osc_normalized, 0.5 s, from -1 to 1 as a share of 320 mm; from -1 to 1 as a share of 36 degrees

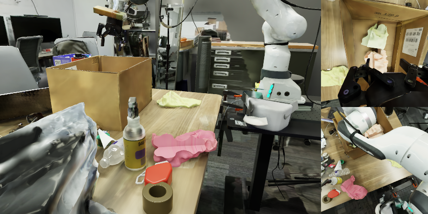R 761 245 340, 22 4 -97, 97 6 23, 82. Camera 204 1222 456, 28 -89 -35, -95 -30 0

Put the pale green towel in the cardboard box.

[-0.002, -0.001, 0.001, 0.000, 0.000, 0.000, -1.00]
